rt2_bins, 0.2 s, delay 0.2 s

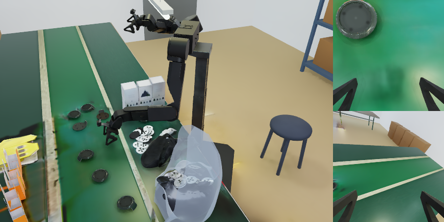R 581 -202 530, 96 0 -29, 9 -95 30, 99. L 499 481 51, 45 29 -84, 53 -85 -1, 99. Base. Camera -200 1735 1205, 20 -80 -56, -97 -25 0

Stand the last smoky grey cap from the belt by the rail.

0 128 128 128 128 128 128 3 139 148 129 130 125 129 0 128 128 128
